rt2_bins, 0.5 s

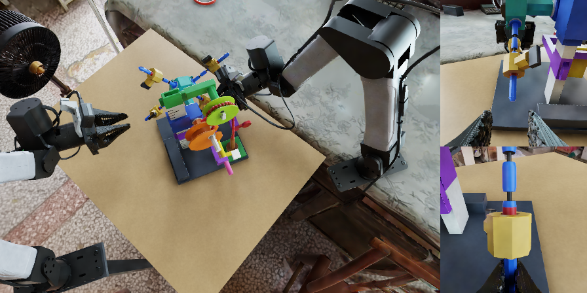R 294 -68 56, -5 96 -26, 100 5 -2, 8. L 281 156 117, 7 -98 -17, -100 -8 2, 29. Camera -83 15 709, 36 -10 -93, -32 -95 -2

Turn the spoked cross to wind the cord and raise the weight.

0 128 129 129 129 128 129 242 136 108 124 110 118 135 175
